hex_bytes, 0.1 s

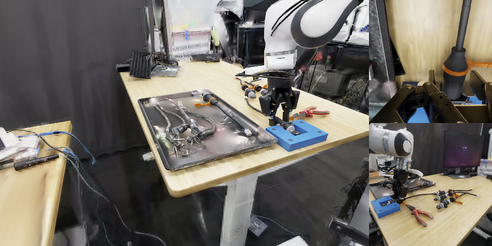R 296 325 584, 8 98 -20, 93 0 37, 52. Camera 346, -1 48 88, 100 3 0

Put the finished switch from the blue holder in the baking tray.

800800800800800800DE4
